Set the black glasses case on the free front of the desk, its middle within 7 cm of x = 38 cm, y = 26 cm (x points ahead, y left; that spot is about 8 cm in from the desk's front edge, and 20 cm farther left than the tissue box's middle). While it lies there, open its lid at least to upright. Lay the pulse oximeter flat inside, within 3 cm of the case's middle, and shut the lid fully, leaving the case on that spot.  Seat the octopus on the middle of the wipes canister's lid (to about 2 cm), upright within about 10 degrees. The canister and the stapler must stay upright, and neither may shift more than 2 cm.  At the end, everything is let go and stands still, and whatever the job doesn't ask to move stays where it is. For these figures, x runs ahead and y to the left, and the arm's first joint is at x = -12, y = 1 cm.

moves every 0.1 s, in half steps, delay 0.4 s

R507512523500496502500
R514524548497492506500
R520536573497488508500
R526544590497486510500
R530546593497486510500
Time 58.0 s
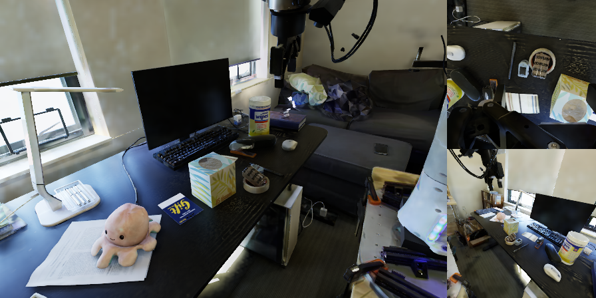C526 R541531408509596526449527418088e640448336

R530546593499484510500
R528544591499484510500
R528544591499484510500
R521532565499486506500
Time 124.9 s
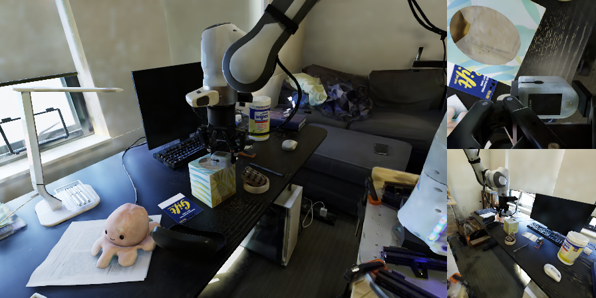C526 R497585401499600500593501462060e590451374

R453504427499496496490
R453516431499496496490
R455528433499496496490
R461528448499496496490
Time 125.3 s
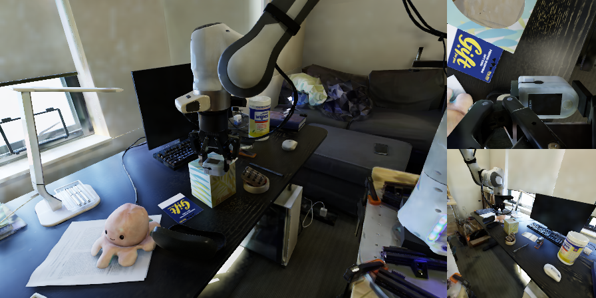C526 R491585390498600501593502464060e588452372

R462544452
R462556456
R468544471
R469554478
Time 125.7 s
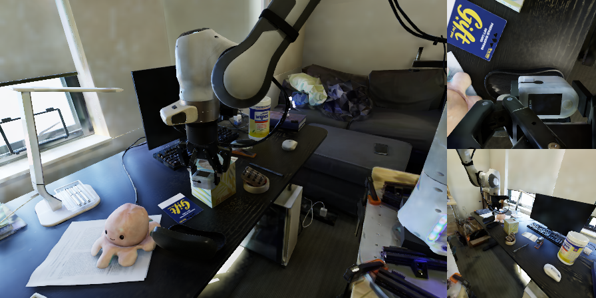C526 R485588379498600501594502466060e583454373

R470560484
R471566488
R473568488
R476550495
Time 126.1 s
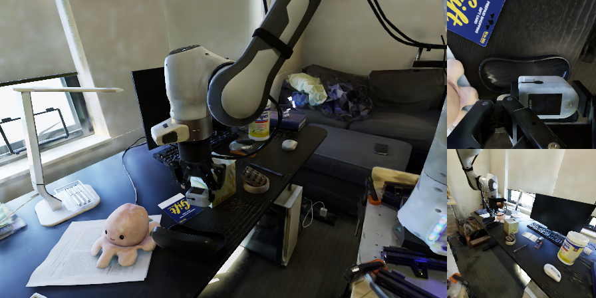C526 R482595371500600500595500467060e576459374

R478542497
R480534501
R482528502
R484526502
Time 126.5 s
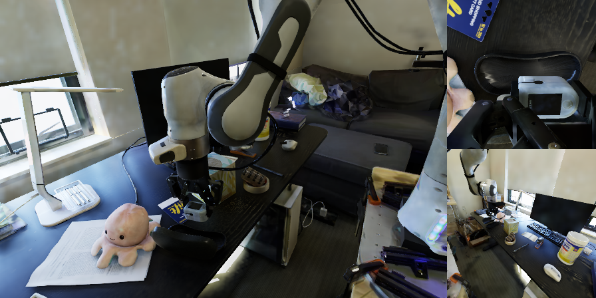C526 R480605369500600500595500467060e570464376

R484522502
R486520502
R485516504
R485514504
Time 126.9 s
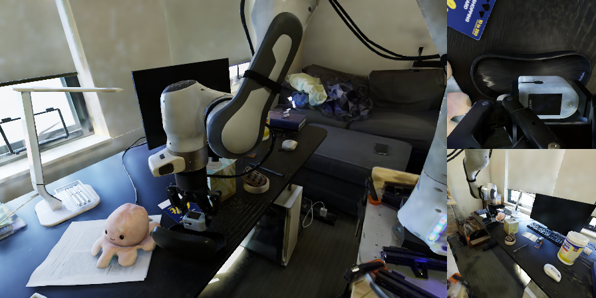C526 R479611368500600500594500467060e566467377

R485514504
R487514504
R487510504
R489504505
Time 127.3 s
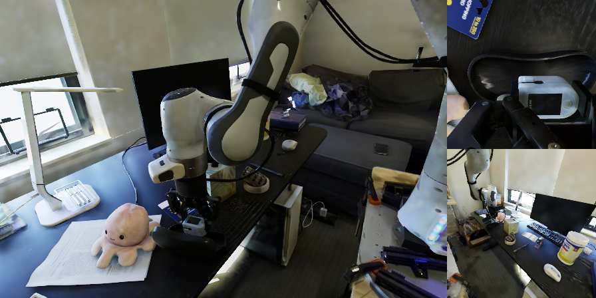C526 R478614367500600499594500467060e564470378

R489500507
R489496507
R489496509
R491496507
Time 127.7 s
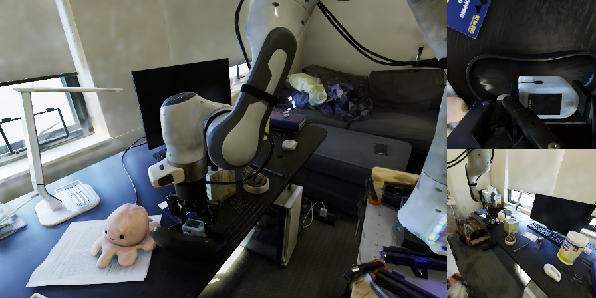C526 R478616366500600499594500467060e563471378

R493498507
R495500503
hold
hold
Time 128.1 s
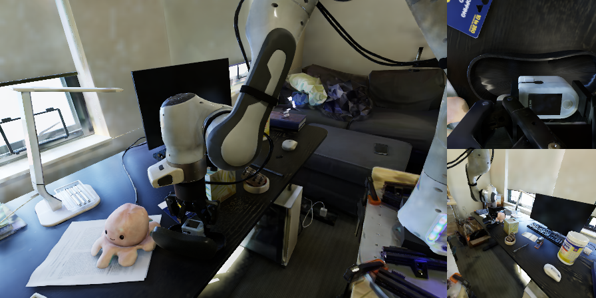C526 R477616367500600500594500467060e562471378

hold
hold
hold
hold
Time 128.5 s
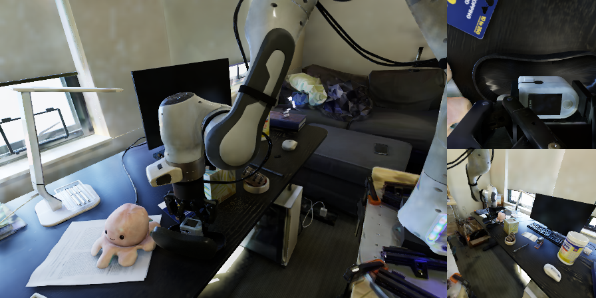C526 R476616367499600500594501467060e562472378

R502508502500498498490
R499518504500494498490
R499528504500494498490
R497534504500494498490
R498528502
R496524499
R494520499
R494520499
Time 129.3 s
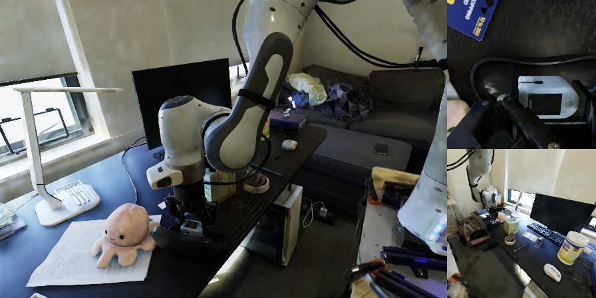C526 R477618368500600501595500468060e561473378

R494516499
R494516499
R494516497
R494514497
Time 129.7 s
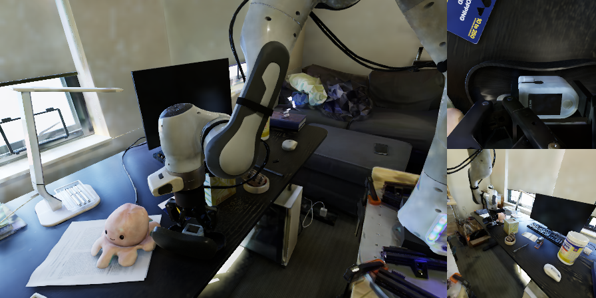C526 R477622368502600501595499469060e559475379

R494510497
R494506497
R496506499
R496506499
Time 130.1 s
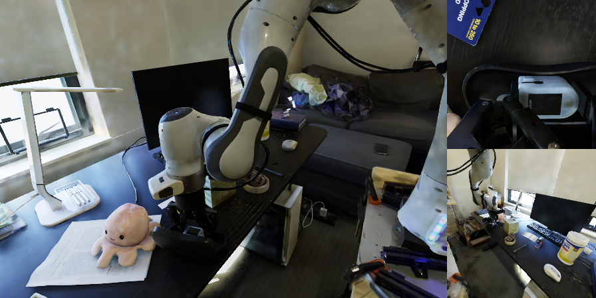C526 R477624368502600501595498470060e558477379

R498506500
R500506500
R500504500
R502504500
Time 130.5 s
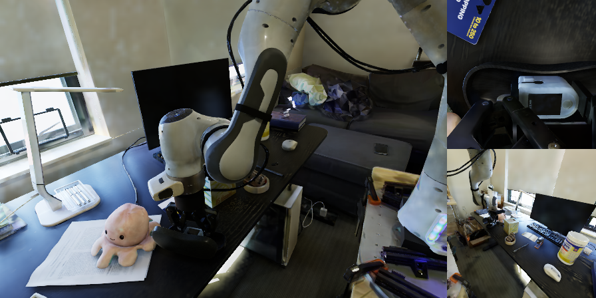C526 R476625368501600501595499470060e558477379

R502504500
R502504500498500500514
R502504500498500500514
R502504500498500500514
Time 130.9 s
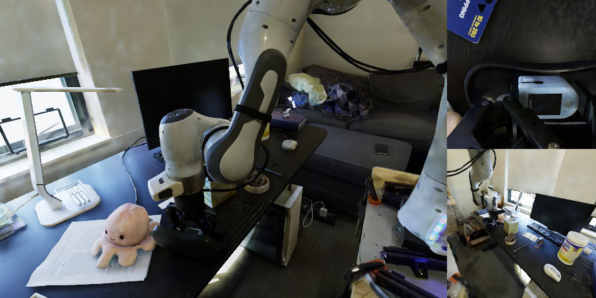C526 R476625368501600500595500470060e557478379

R502502500498500500507
R498496498
R496490499
R496490499
